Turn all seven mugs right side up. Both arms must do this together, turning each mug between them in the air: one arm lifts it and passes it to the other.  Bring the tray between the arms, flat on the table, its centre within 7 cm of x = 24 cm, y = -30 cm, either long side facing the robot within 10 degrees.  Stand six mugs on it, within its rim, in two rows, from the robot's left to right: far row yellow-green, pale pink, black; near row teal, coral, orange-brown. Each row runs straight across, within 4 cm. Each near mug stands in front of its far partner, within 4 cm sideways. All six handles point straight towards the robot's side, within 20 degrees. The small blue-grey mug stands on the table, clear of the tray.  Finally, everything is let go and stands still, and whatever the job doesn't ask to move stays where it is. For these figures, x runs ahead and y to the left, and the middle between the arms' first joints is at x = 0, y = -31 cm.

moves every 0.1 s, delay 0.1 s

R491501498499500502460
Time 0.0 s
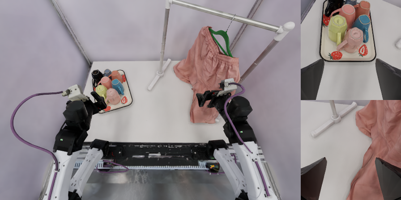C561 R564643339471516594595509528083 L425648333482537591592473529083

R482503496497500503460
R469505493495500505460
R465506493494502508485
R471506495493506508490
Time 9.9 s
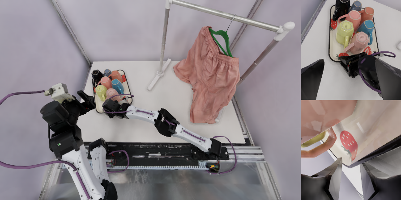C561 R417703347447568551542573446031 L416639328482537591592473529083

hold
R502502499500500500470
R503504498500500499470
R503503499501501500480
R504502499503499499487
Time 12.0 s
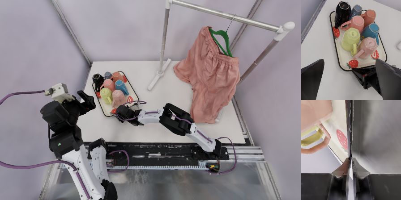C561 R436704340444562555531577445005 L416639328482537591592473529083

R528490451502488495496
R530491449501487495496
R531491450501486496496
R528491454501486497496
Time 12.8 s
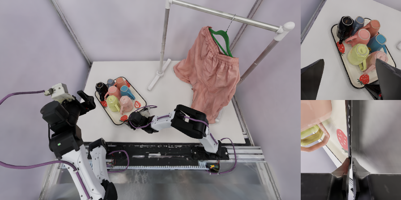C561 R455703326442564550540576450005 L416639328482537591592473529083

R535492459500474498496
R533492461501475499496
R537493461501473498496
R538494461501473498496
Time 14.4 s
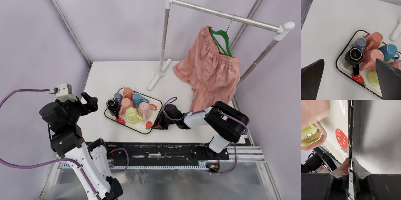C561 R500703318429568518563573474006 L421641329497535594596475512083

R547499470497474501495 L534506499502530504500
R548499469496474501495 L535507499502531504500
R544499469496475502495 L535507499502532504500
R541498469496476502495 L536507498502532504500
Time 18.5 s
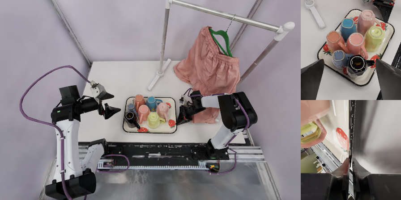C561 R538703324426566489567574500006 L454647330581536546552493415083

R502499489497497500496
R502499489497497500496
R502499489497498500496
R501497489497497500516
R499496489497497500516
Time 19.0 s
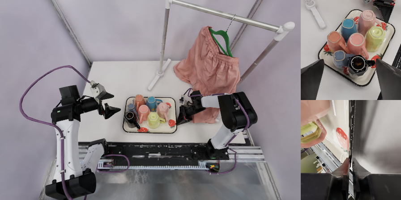C561 R538703324426566489567575501006 L454647331581536547552494415083

R503492490497498500514
R506488495
R508475497
R509463499
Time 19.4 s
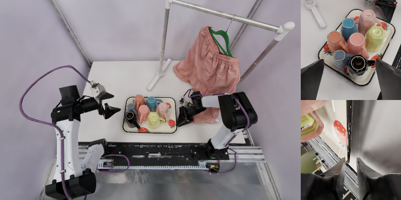C561 R539702322427566485567574500020 L454647331581536547552493415083

R502452496
R496448491
R493455486496500500500
R491456484494501500500
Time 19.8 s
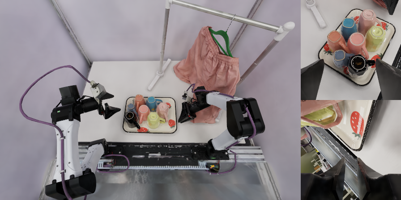C561 R541690324426566489566575504020 L454647331581536547552493415083

R489455483492501499500
R489457484492501499500
R488466491496499499500
R488477495499496499500
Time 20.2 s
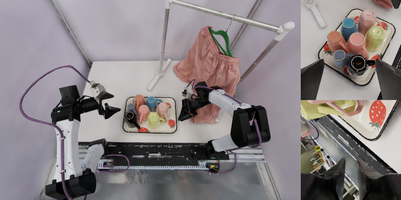C561 R539678322426566488566575506020 L454647331581536547552493415083

R483483502504491498500
R479483509509487498500
R476483514513483497540
R476484515514482497540
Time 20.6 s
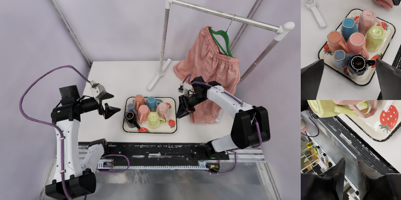C561 R534671324428568486566573518026 L454647331581536547552493415083

R477485515515481497540
R478486515516481497517
R478486515516481496512
R478487515517480496500
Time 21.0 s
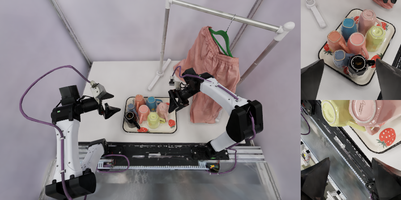C561 R526666330432572485561566544073 L454647331581536547552493415083

R478488515517480496500
R479491515517480496500
R479494515517480496500 L502498501499499496500
R479496516517480496500 L504496503497498493500
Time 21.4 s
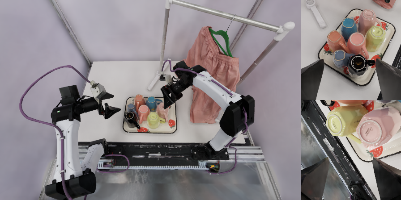C561 R520662336436576486550554567074 L454647331581536547552493415083

R478499516517480497500 L508492506496497488500
R478501516517480497500 L512487509496497483500
R477502517518480497500 L515483510496497480477
R477502517518479497500 L516479510497497479477
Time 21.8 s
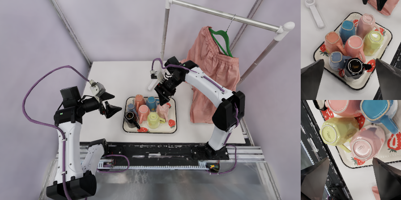C561 R513662342441579488535540585074 L456648332581532549556483419080

R476502518519479497500 L516475511497498478483
R476502518519479497500 L516473511498498478500
R476502518518480497500 L516472512497497477500
R476502518518480498500 L516471512497497477500
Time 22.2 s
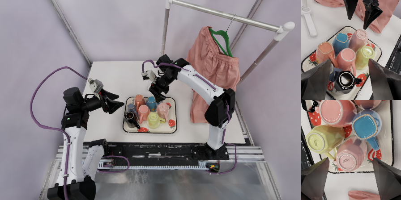C561 R507663348444583491517522596074 L461646334584518551554466423060

R480509514515484498500 L515470512498495477500
R485515509511487498500 L513470514498494479500
R488516506508491499500 L510472513500493482500
R490517504506495500500 L506474511502494486500
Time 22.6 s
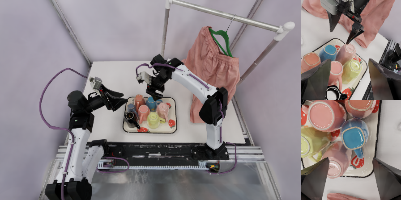C561 R503666353447585493500508600074 L467642336586505552547450427060

R491518501503497500500 L502480510502494490500
R493519498 L500485509502495493500
R492514498 L500488508502496495500
R492514498 L501492507502496495500
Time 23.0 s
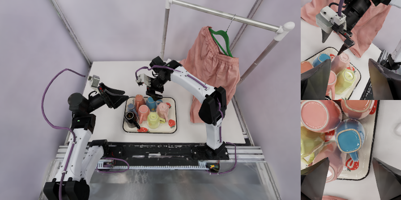C561 R503670354448585494496504600074 L469638337584497554543445429060

R492514497 L501494507501496496500
R492514496 L501495507501496496500
R493512496 L500493507502496497500
R493509495 L499494507503497498500
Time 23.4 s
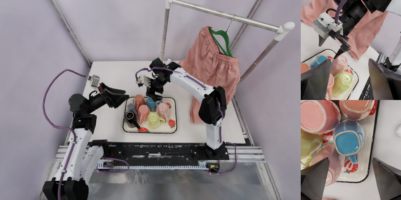C561 R502673354448585494496504600074 L470637337584495555542442430060

R493506495 L498495506503497499500
R494505495 L498496506503497499500
R494506495 L498497505502497499500
R494505494 L499497505
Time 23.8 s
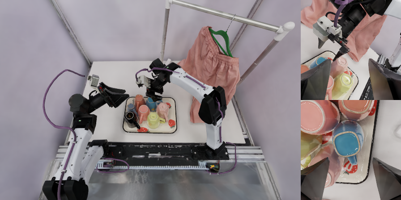C561 R502673355448585495496503600074 L470636338583493556542443430060

R495504495 L499498503
R497502497 L500499502
hold
hold
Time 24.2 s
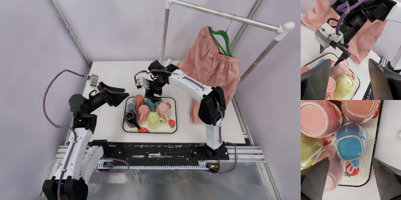C561 R501675353448585494495504600074 L469636339582492557543443430060

hold
hold
hold
R498503499
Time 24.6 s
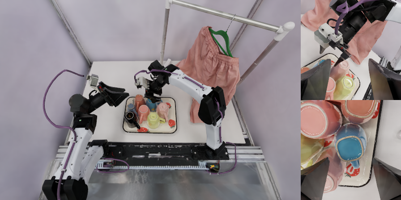C561 R500675353448585494496504600074 L469636339582492557543443430060

R494507498
R494516498
R495522499
R496528499
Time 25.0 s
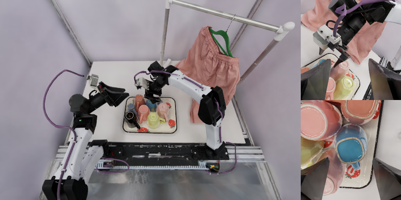C561 R500677353448585494497505600074 L469636339582492557543443430060

R496527502
R495523504
R494521504502499502500
R495517504
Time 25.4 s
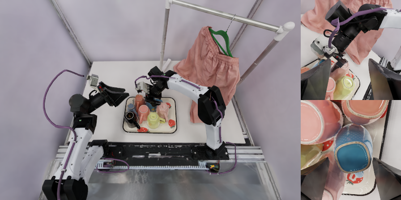C561 R500685352448585494497505600074 L469636339582492557543443430060

R496514503
R496509502
R497506502
R497505501
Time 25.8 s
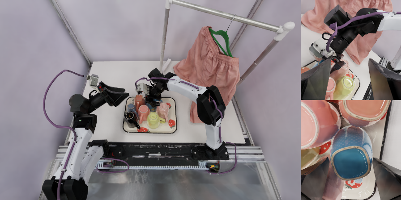C561 R500688353447585495497504600074 L469636339582492557543443430060

R498505500
R498505500
R499505500
R499505499
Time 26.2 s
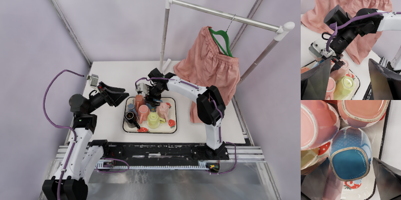C561 R499688353447585495497504600074 L469636339582492557543443430060

R499503499
R499501499500499500460
R499499499501499500460
R499499499500499500460
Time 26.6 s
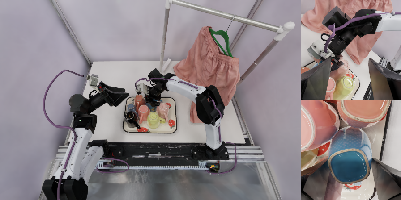C561 R499689353448585495497504600069 L469636339582492557543443430060

R499499499500499500460
R499499499500499500460
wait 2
R500492500
R501484500
R504463502
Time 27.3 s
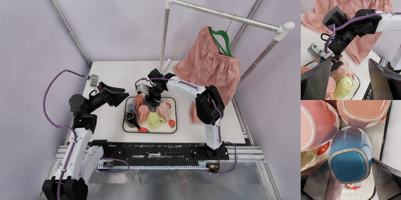C561 R500689353448585495496504600069 L469636339582492557543443430060

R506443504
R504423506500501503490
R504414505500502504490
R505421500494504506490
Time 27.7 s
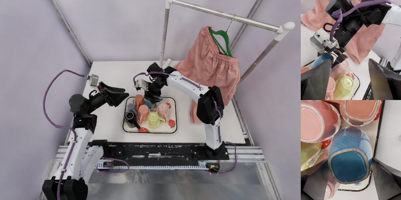C561 R499675355448585495495502600055 L469636339582492557543443430060

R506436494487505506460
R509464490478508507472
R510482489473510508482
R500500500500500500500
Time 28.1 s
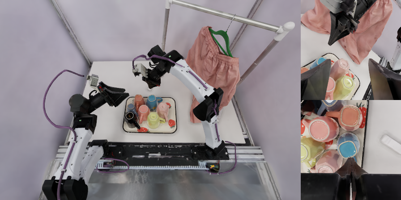C561 R497655357439579494497505600000 L469636339582492557543443430060

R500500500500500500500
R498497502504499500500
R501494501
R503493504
